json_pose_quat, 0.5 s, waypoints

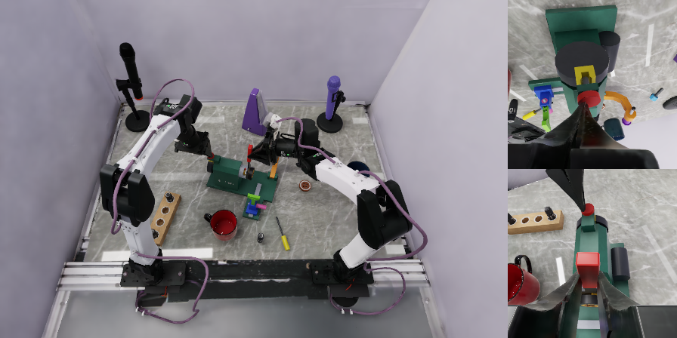R 342 -12 219, 23 95 -21, 96 -26 -14, 19. L 359 142 180, 12 -13 -98, 95 -26 15, 0. Camera -165 17 978, 51 -4 -86, -2 -100 3
{"right": {"position": [0.342, -0.012, 0.219], "rotation": [0.426, -0.644, -0.435, -0.463], "gripper": 0.019}, "left": {"position": [0.359, 0.142, 0.180], "rotation": [0.088, 0.794, 0.602, 0.011], "gripper": 0.000}}

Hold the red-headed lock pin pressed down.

{"right": {"position": [0.340, -0.010, 0.213], "rotation": [0.423, -0.640, -0.440, -0.467], "gripper": 0.000}, "left": {"position": [0.360, 0.144, 0.173], "rotation": [0.077, 0.794, 0.602, 0.010]}}
